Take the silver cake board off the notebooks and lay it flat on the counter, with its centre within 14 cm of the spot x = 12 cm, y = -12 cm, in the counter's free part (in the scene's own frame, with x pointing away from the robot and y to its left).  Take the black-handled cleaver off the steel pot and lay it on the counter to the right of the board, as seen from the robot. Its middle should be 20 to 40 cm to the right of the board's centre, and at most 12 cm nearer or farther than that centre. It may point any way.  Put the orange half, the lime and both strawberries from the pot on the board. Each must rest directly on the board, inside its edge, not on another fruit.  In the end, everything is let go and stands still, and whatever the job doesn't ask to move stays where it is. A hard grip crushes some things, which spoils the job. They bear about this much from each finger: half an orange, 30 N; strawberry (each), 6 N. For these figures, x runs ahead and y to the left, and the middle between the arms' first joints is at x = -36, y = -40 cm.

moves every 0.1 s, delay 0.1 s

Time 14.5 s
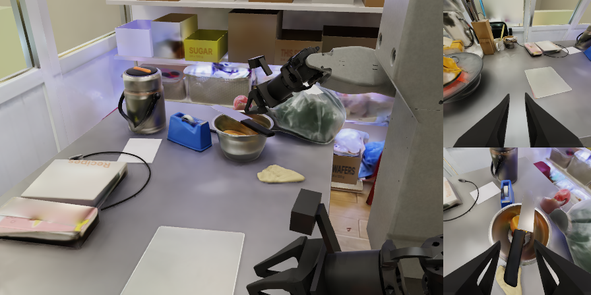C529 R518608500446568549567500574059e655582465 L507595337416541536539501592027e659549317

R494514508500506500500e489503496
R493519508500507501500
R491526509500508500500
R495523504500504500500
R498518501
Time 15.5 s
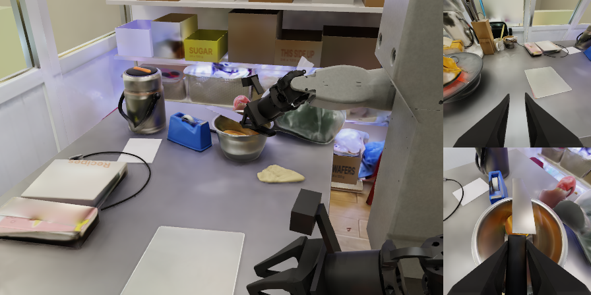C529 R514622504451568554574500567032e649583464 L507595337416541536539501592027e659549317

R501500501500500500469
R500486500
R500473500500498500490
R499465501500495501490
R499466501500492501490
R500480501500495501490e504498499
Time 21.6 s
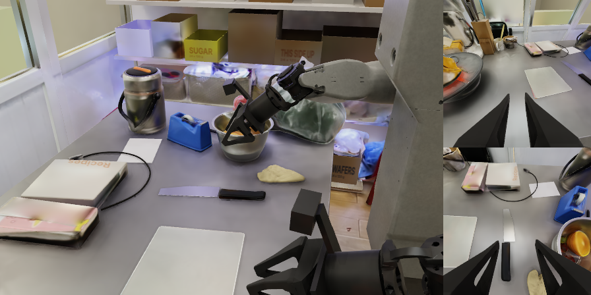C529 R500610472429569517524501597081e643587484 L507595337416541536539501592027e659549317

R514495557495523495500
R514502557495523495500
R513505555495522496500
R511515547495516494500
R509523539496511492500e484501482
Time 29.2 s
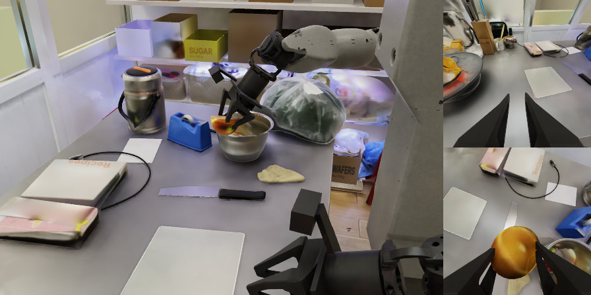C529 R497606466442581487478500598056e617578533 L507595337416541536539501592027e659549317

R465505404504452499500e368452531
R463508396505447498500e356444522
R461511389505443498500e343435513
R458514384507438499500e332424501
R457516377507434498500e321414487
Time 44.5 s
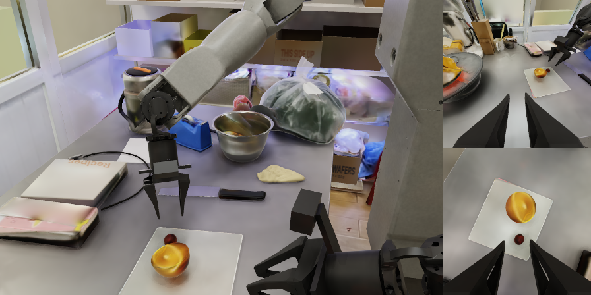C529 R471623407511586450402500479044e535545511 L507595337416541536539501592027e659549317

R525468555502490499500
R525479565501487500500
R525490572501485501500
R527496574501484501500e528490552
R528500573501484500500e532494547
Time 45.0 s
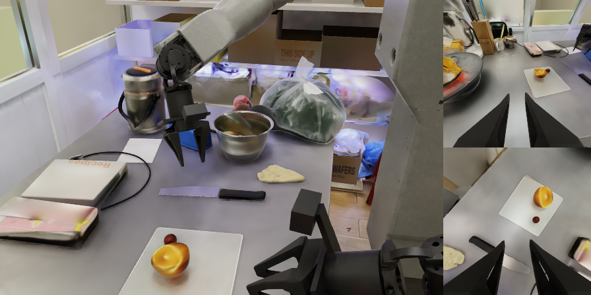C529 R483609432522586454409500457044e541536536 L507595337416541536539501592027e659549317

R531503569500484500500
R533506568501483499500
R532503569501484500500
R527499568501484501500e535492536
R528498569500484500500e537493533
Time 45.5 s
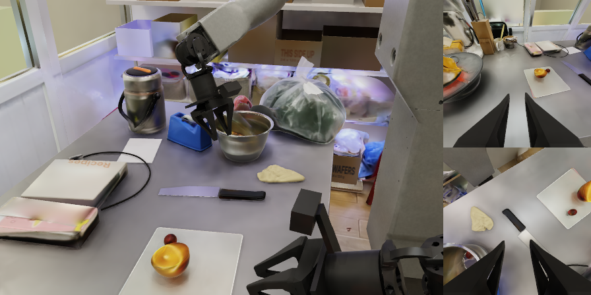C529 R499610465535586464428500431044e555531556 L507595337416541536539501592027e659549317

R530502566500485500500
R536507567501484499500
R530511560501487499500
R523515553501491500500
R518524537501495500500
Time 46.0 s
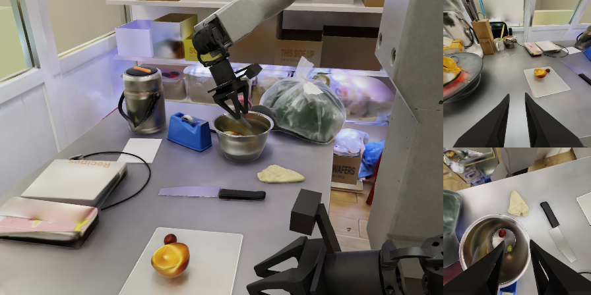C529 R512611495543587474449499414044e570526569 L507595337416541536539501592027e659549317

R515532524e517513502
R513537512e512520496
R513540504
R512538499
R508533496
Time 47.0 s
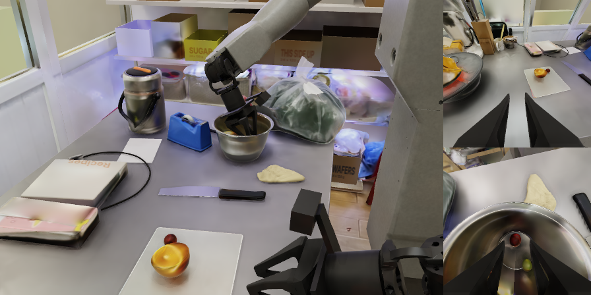C529 R519633503544587476452500412044e576535567 L507595337416541536539501592027e659549317

hold
R500510503
R501520505
R502524504
R504524499
R503522497
R502521497
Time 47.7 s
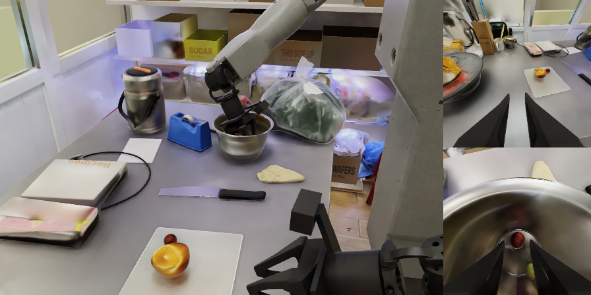C529 R518642505543587476452500413044e575538565 L507595337416541536539501592027e659549317

R502513498500500499495
R503506499500500499495
R501501499500500500495
R500500499500500500495
R501501500500500500495
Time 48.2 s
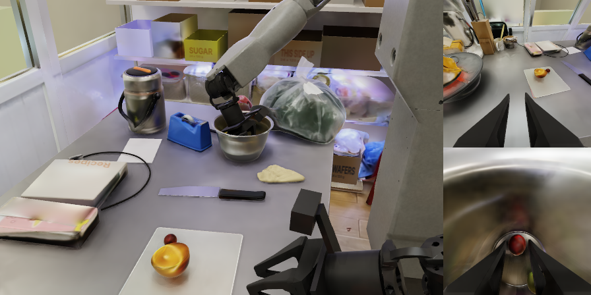C529 R519646504544587476452500412038e574540563 L507595337416541536539501592027e659549317

R501501500500500500495
R501500500500500500495
R501500500500500499495
R500500500500500500495
R500500499500500500495
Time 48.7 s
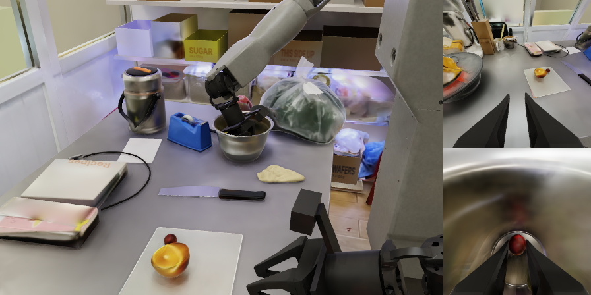C529 R519646504543587476452500413029e574540563 L507595337416541536539501592027e659549317

R501500500500500500495
hold
hold
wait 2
R500489500
R500477500
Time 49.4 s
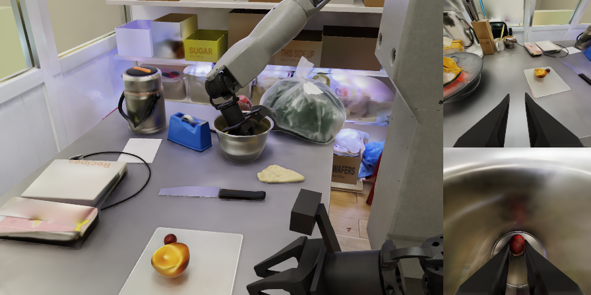C529 R519645504544587476452500412024e575539564 L507595337416541536539501592027e659549317

R499461500
R495451503
R493446503e510481516
R495447504e510482515
R499460502
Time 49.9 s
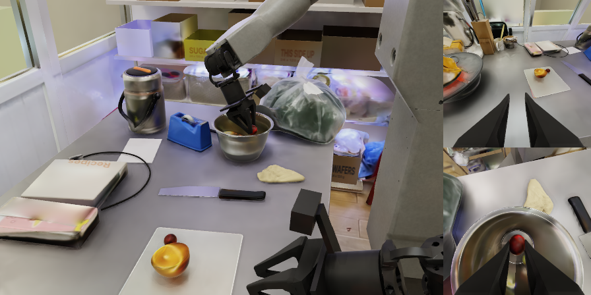C529 R518625504543587476452499412024e577532569 L507595337416541536539501592027e659549317

R503473502
R500485501
R499493501
R498497501
R499498501
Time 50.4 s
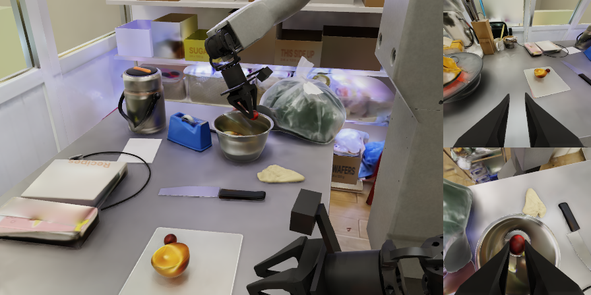C529 R519616504544587476452500412024e580528572 L507595337416541536539501592027e659549317

R499498501
R499498500
R499498500
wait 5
R496498486499505499500
R493496472499511499500
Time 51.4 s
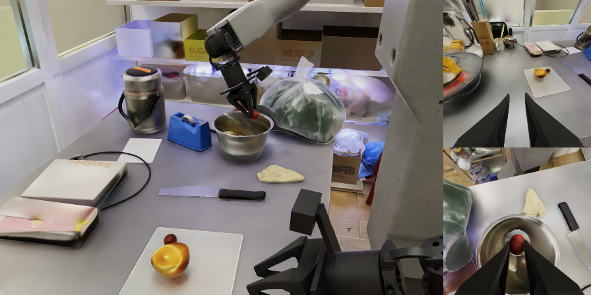C529 R519616504544586475450500413024e579528572 L507595337416541536539501592027e659549317

R489494452498517500500
R488494437497520500500
R489496430496522499500
R490499430496522499500
R490501431497523499500e493530478
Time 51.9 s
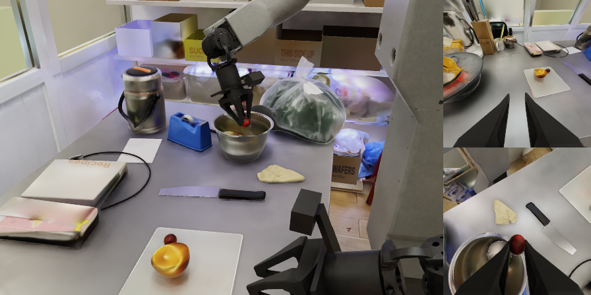C529 R511612476530585457420498440024e575535566 L507595337416541536539501592027e659549317

R490503431497524499500e495534474
R493507429496525499500
R496510430496524498500
R494510432496524498500
R492509433496524499500
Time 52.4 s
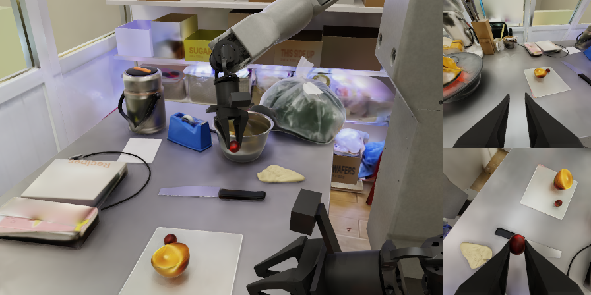C529 R503613448508583446402496479024e573548555 L507595337416541536539501592027e659549317

R493510433496524498500
R497511432496524498500e512550446
R496512430496524498500e517552437
R494514429496527498500e522553427
R493521424496528497500e526553414
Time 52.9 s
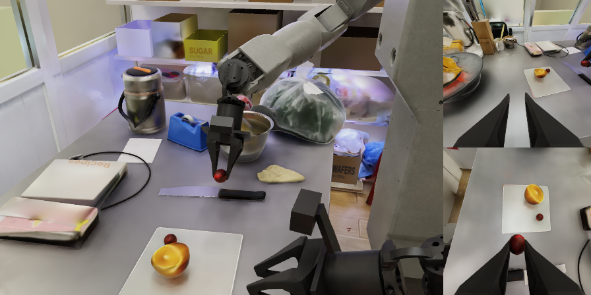C529 R495616418481581444404495526024e576568531 L507595337416541536539501592027e659549317

R494525418495529497500e532552399
R494542425496526497500e533543403
R495558431497523497500e531535406
R500567446498516497500e525525424
R504568459498509497500e518516443
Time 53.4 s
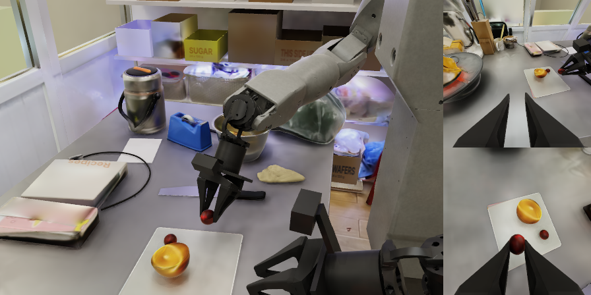C529 R490630397466579448415498553024e583582506 L507595337416541536539501592027e659549317

R507552474499504498500e510508465
R505530490
R499509499
R495501500
R497499498
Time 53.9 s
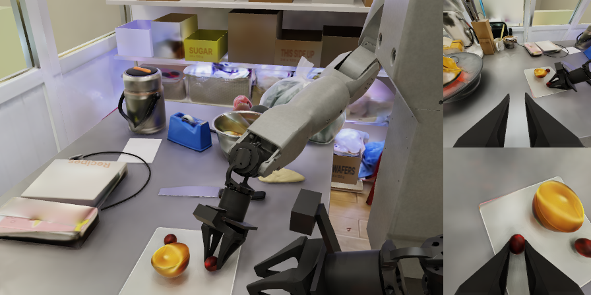C529 R492645391466579449417500556024e587585494 L507595337416541536539501592027e659549317

R499499498
R499499497
R499499497
R500499498
hold
hold
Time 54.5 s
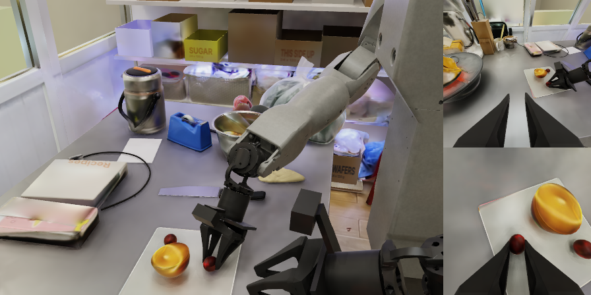C529 R492645390466579449417500556024e587585494 L507595337416541536539501592027e659549317

hold
hold
R500500500500500500521
R500500500500500500521
R500501500500500500514
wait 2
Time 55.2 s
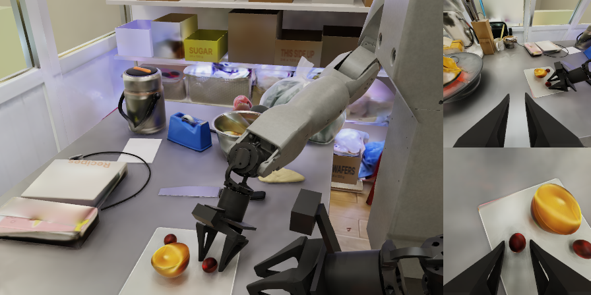C529 R492645390465579449417500556044e587585494 L507595337416541536539501592027e659549317

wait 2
R500486500
R500472501
R500452504
R500442510
R500440522499502500500
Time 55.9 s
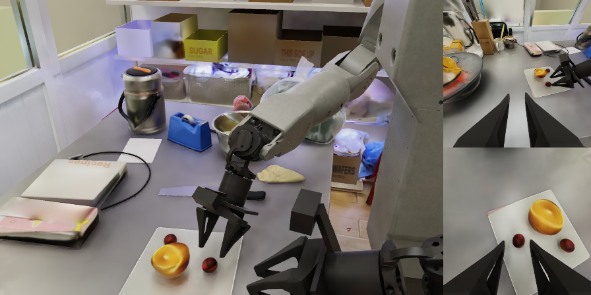C529 R492632390465579449417500556044e586584497 L507595337416541536539501592027e659549317

R501441530499504500500
R505458546500508499495e462464582
R507467567502512498495e472461591
R502472591502518498495e500468587
R504480602502521498500e524475580
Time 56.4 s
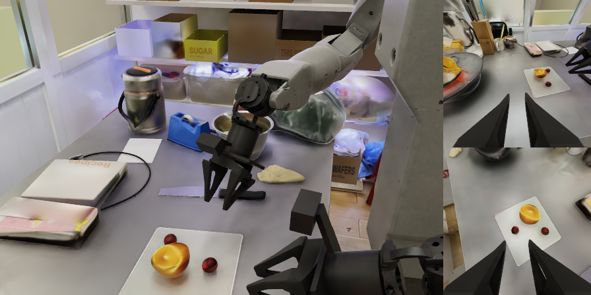C529 R494613402462578450422502563040e582579515 L507595337416541536539501592027e659549317

R513491603501522497500e542481571
R519500601500522496500e552483565
R520504599500522496500e555481559
R519505597500522496500e552478555
R517504593500521496500e549474551
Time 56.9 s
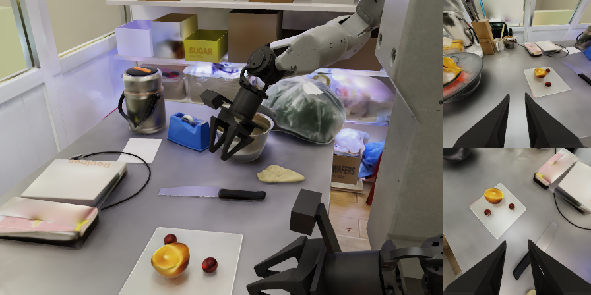C529 R495608443449579465447504585039e596570541 L507595337416541536539501592027e659549317

R517504588500520496500e544472547
R516505583500519497500e540470543
R516505578500518497500e537469539
R516505574501516497500
R515505569500515497500
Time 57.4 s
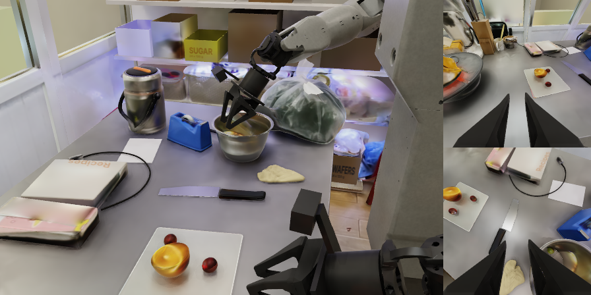C529 R500608481443580482478506597039e613558560 L507595337416541536539501592027e659549317

R513510561500513497500
R512516555500511497500
R510525540500506498500
R508532528
R503535517
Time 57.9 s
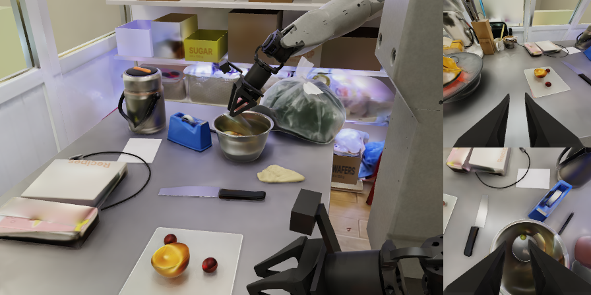C529 R503616505442581490493507599039e622549568 L507595337416541536539501592027e659549317

R499536510
R496532503
R495529498e499519485
R495515497e499513489
R498505497
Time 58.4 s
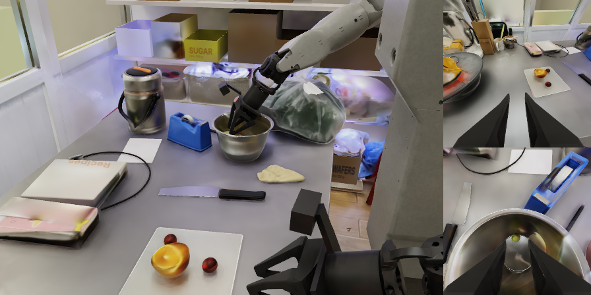C529 R502630508443581491493507600039e623552565 L507595337416541536539501592027e659549317

hold
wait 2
R500507498501497502500
R500513497503494504500
R500519498504493505500
R497520498504492506500
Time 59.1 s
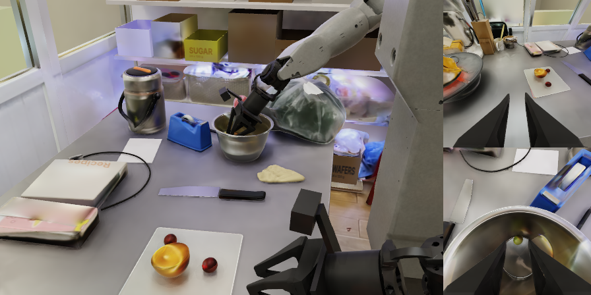C529 R502634506441580489487504599039e623554563 L507595337416541536539501592027e659549317

R495518499503495505500
R496518500501499502500
R497518499
R498518498
R498510498500500501495
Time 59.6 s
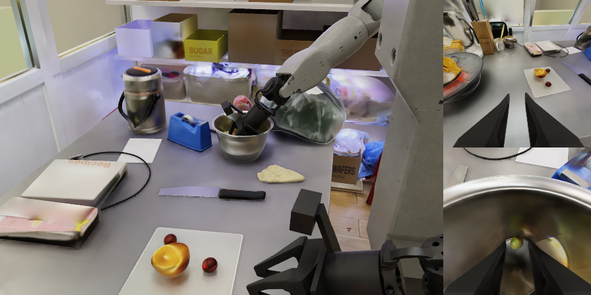C529 R502645506438577488481500598039e622556561 L507595337416541536539501592027e659549317

R498502498500500501495
R498499499500500501495
R498499499500500500495
R498500499500500500495
R498500500500500500495
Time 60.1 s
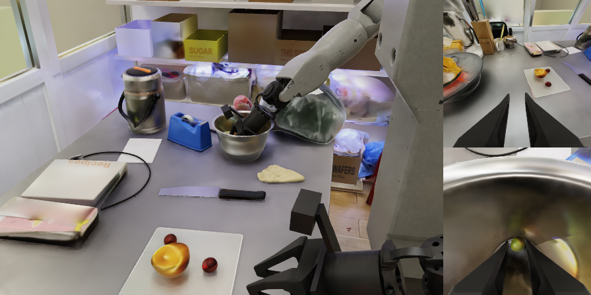C529 R502646505437577488482500598029e622557560 L507595337416541536539501592027e659549317

R499500499500500500495
R500500499500499500495
R500500500500499500495
R500500500500500500495
R500500501501500500495
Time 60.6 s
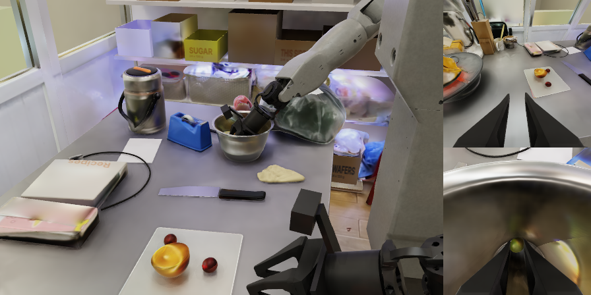C529 R501646505437577487481501598023e621558560 L507595337416541536539501592027e659549317

R500500501500500500495
R500500500500500500495
R500488501500500500508
R500477501
R500461501e508489510
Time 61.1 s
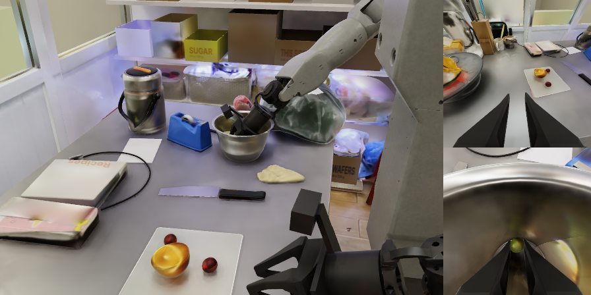C529 R502642504437577487481501598022e622556562 L507595337416541536539501592027e659549317

R500453503e509486512
R503452500
R507456498
R505464500
R502470501
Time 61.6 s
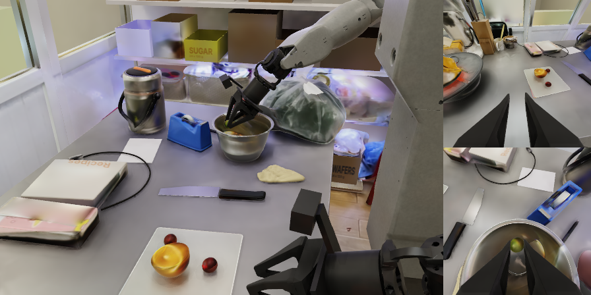C529 R501621505437576487481501598022e624550567 L507595337416541536539500592027e659549317

R503486500
R503498500
R503502499
R503502499
R503502499
R502502500
hold
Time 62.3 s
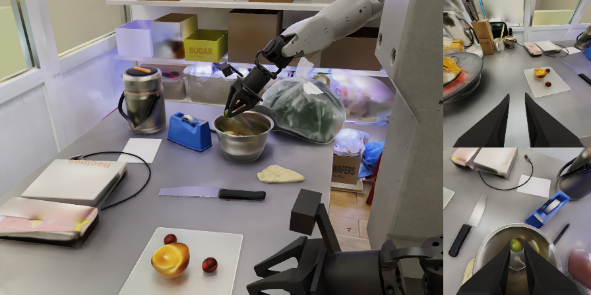C529 R501615505437576487481500598022e624548568 L507595337416541536539500592027e659549317

hold
hold
R498497484
R495494469500498500500
R491491443499495500500
R486488431499494501500
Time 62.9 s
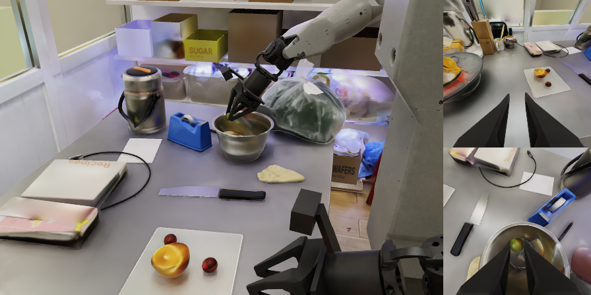C529 R501616496439578487478499598022e621553563 L507595337416541536539500592027e659549317

R482488426498495502500
R482490424498495502500
R482495425499495501500
R482498424499494501500
R481500422499494501500e459527453
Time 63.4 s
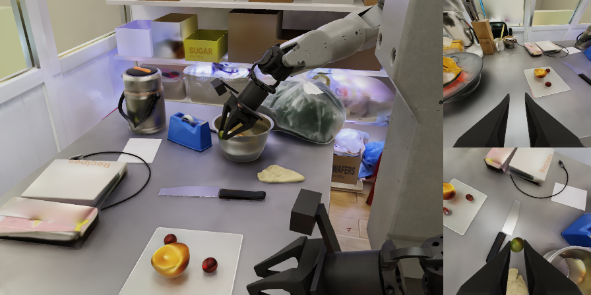C529 R497614466440578482471500596022e610568547 L507595337416541536539500592027e659549317

R482502420499494501500e457523452
R481502422499494501500
R480502428499495501500
R481509430500495501500
R484514428500495500500
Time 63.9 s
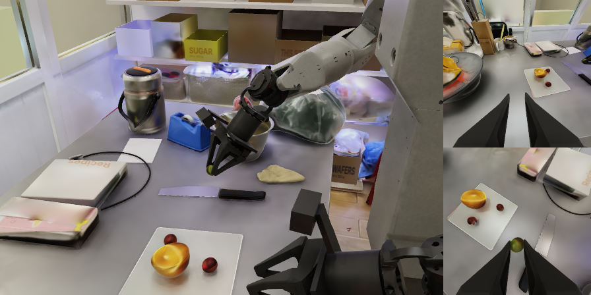C529 R490620428443579476461500592022e593579523 L507595337416541536539500592027e659549317

R486529438499496500500e468505457
R487541449499497501500e472502464
R489545473
R489542491
R495531497
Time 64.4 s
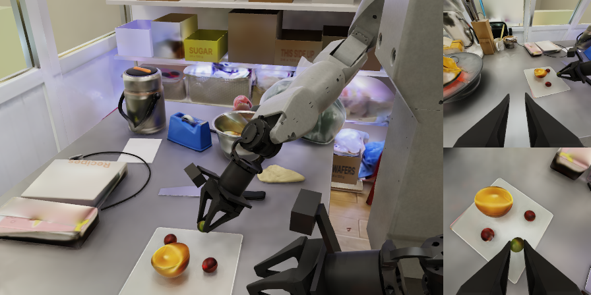C529 R487637407445579473456501590022e583582507 L507595337416541536539500592027e659549317

R496521499
R496506497
R496499497
R497497498
R497497498
